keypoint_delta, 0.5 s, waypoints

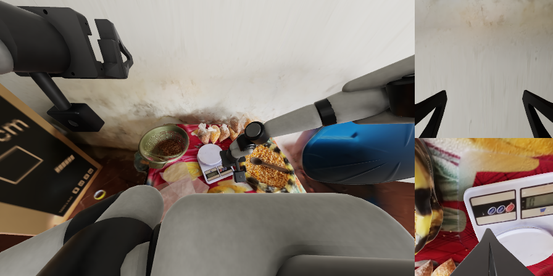R 111 498 308, -2 98 18, -98 1 -18, 0. L -192 53 255, -2 33 95, -100 -1 -2, 89. Base. Camera 575, 1 72 70, 100 -1 0

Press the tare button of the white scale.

R498531501499501498499501498 L500500500500500500500500500 B500500500
